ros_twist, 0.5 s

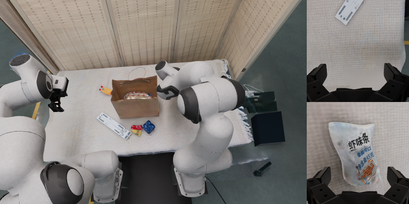R 476 -247 107, -5 -45 -89, -10 -89 45, 85. L 327 420 341, 0 0 -100, -100 2 0, 85. Camera -122 -35 1132, 47 -2 -88, -6 -100 -1

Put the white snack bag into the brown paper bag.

right_twist: {linear: {x: -0.008, y: -0.031, z: -0.059}, angular: {x: 0.00, y: 0.01, z: 0.27}}
right_gripper: {position: 0.085}
left_twist: {linear: {x: 0.000, y: 0.000, z: 0.000}, angular: {x: 0.00, y: 0.00, z: 0.00}}
left_gripper: {position: 0.085}
